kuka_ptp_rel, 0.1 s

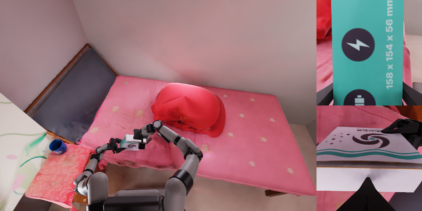R joints -51 27 -55 -90 -49 -47 -48, 448 62 195, 7 48 -88, -14 88 46, 0. L joints -11 36 -22 -60 41 -37 -86, 439 162 92, 11 -99 -5, -99 -11 -1, 56. Camera -41 -69 1214, 62 -3 -79, -3 -100 2

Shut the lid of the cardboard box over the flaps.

L: GRIP(52.1)
